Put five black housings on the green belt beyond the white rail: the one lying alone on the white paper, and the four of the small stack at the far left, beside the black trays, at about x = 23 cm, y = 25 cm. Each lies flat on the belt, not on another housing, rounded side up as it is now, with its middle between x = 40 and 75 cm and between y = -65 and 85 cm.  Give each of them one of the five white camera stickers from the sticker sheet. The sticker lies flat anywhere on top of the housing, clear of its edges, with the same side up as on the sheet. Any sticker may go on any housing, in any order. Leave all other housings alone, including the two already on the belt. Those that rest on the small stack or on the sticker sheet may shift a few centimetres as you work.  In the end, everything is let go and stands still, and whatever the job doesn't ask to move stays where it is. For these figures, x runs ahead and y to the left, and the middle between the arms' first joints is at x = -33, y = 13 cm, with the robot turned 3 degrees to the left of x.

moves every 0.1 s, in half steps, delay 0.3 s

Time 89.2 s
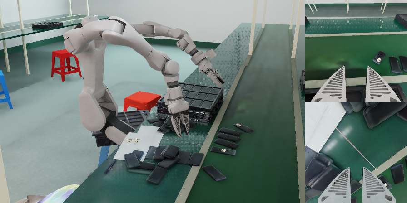C519 R537681637520596479589491544034e455557619 L608649745565570471459500409060e497565829

R425504517510530505500
R426506519510528505500
R432504519510528505500
R434504518510528503500
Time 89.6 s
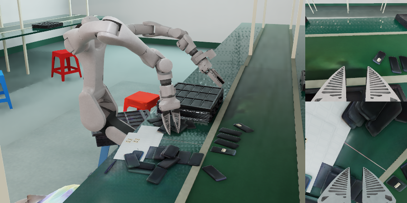C519 R524680641514598483596491525034e450557615 L608649745565570471459500409060e497565829

R434508518510528503500
R431514520510530505500
R431518520510530505500
R430520518510528505500
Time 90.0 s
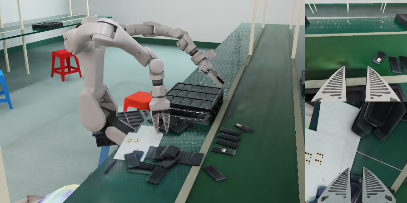C519 R509681645507599488600493503034e445559611 L608649745565570471459500409060e497565829

R432522517510528505500e467546476
R438520517508526505500e469544480
R449520511507518506500
R459516509506514504500
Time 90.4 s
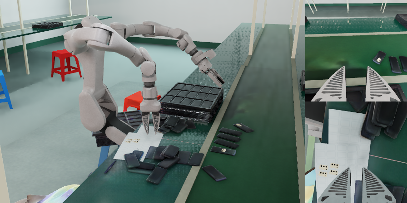C519 R498684649504600494599495485034e441564607 L608649745565570471459500409060e497565829

R465512509505514502500
R467512508503512503500
R474508505503508503500e492498497
R478506504e495488498
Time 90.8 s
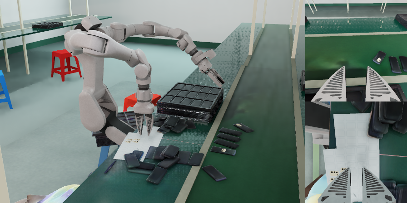C519 R488687652501600498596499471034e436570604 L608649745565570471459500409060e497565829

R489500504
R491500504
R490502502
R489502500
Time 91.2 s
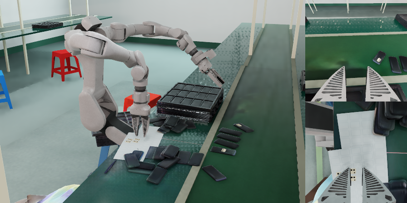C519 R485688653500600500595500468034e434571604 L608649745565570471459500409060e497565829

R485504501e503482501
R484504502e503480503
R497498503
R496498501
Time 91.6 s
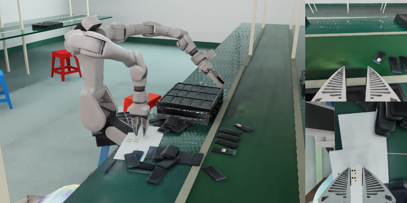C519 R483689653499600500595501468034e434571604 L608649745565570471459500409060e497565829

R492500501
R494500500
R496500500e503490501
R496500500
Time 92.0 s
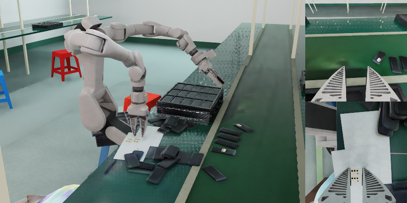C519 R482689654500600500595500468034e434569604 L608649745565570471459500409060e497565829

hold
hold
hold
hold
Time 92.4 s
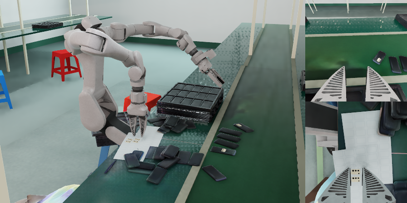C519 R481689654499600500595501468034e434568604 L608649745565570471459500409060e497565829

hold
hold
hold
hold
